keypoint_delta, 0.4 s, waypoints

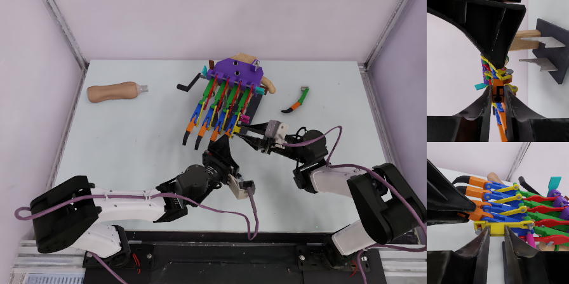R 66 744 475, -93 -16 34, 37 -39 84, 17. L 24 749 440, 64 9 77, -4 100 -9, 13. Camera 958, -1 86 51, 100 1 0

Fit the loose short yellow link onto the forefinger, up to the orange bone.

R501503500505496515493508485 L501501500502486499501513497
